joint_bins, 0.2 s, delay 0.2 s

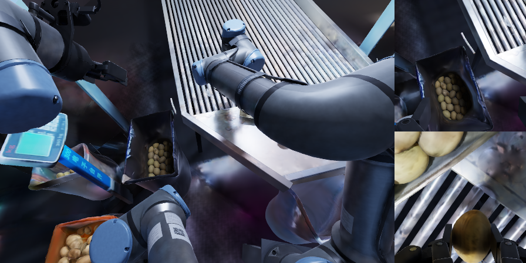R joints -58 -125 -81 -64 90 156, 664 3 82, 0 0 -100, -82 57 0, 39. L joints -45 -53 -111 -85 70 41, 370 306 418, 46 -2 -89, -1 -100 2, 87. Camera 67 -1 755, 47 14 -87, 16 -98 -7

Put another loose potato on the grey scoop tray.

119 145 105 134 128 155 0 128 128 128 128 128 128 255
